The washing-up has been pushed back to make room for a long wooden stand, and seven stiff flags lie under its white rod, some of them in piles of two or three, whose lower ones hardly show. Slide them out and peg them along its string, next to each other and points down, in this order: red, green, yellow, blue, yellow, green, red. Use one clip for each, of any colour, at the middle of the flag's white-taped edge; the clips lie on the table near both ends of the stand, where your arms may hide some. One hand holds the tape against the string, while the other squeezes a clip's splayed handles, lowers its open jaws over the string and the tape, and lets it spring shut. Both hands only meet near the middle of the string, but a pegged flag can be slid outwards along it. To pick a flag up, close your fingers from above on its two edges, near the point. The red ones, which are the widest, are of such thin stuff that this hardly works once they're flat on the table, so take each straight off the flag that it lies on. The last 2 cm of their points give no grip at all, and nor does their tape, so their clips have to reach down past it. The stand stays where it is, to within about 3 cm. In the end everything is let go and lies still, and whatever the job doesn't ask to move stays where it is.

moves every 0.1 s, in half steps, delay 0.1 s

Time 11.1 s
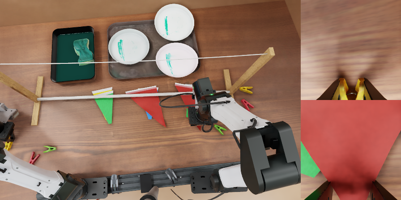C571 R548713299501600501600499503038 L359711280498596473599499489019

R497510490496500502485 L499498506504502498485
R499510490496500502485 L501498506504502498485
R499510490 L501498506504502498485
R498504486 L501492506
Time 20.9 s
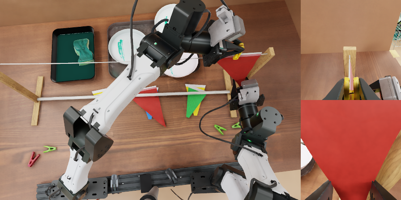C571 R577666327498514599595469507037 L561621329597525503503500400015

L500488504
L500494502
L498496500
L498496498
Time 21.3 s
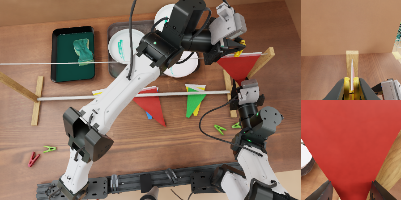C571 R577666327498514599595469506037 L561620329597524504504502400015

L498496498
L498496498
L498496498
L498496498
L498496498
L498496498
L498496498
hold
L500502498
L500506496
L500512496
L501516494
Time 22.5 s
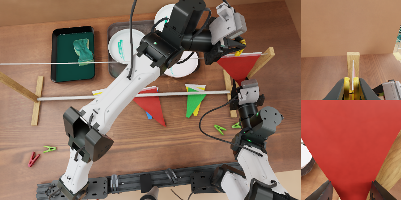C571 R577666327498514599595469506037 L561620330597524505504502400015

L501510494
L499508494
L499504494
L497504494
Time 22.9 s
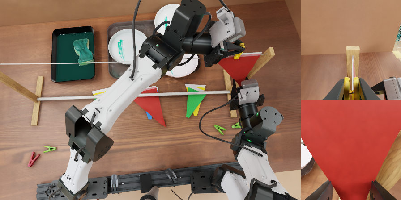C571 R577666327498514599595469506037 L562624330597524504504501400015

L497502494
L497504494
L497498494
L497496494
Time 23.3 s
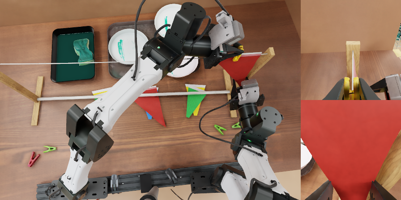C571 R577666327498514599595469506037 L562627330597525504504501400015

L497496494
L495498493
L495494493
L492490495
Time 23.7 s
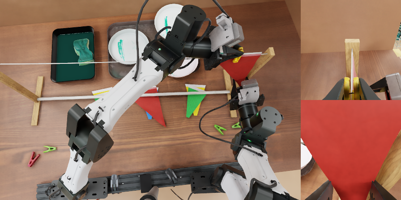C571 R577666327498514599595469506037 L563628330597524504503501400015

L492490495
L492490495
L492490495
L494490497
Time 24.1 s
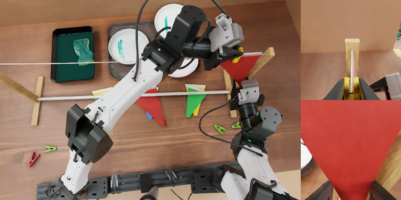C571 R577666327498514599595469506037 L563628329597524504504501400015

L496492498
L498496500
hold
hold
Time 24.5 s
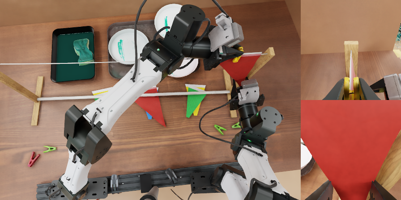C571 R577666327498514599595469506037 L562627329597524504504502400015

hold
L500500500500500502534
L500500500500500500534
L500496502502500498522
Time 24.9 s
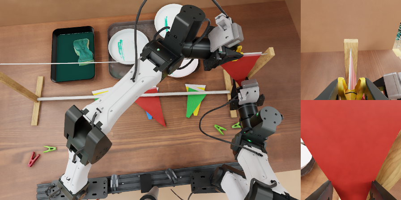C571 R577666327498514599595469506037 L562627329597525504504501400037

L500494500
hold
hold
R500500498500500500517 L498488500
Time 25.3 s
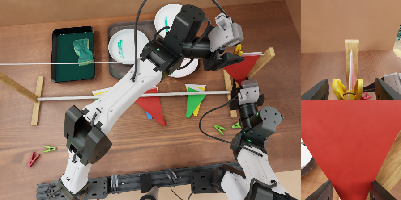C571 R577666327498514599595469506037 L562627329597524504504501400048

R500500498500500500517 L496478500
R499500488500500500512 L492458499
R502500478 L490434499
R503500458 L477420487504502496500
